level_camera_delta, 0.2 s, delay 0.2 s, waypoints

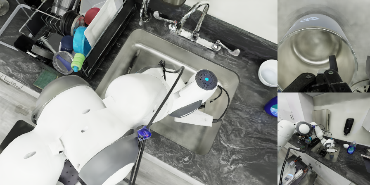R 199 993 248, 0 100 0, -99 0 15, 38. Camera 943, 0 95 30, 100 0 0

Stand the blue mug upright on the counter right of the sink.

R500500501500500500463
